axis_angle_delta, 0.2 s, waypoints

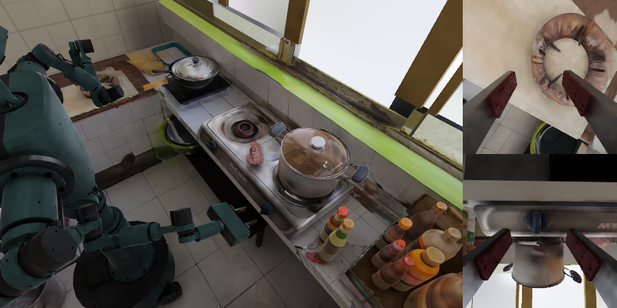R 522 -308 88, 87 13 -47, -15 99 0, 56. L 92 844 141, -11 41 -91, 72 66 21, 48. Camera 252 -697 963, 30 59 -75, 89 -46 -1

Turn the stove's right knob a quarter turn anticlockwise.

right position: 2.0 0.0 -0.7; rotation: 0.52 0.85 0.02 0.4; gripper: 4.1
left position: 0.0 0.0 0.0; gripper: 4.8
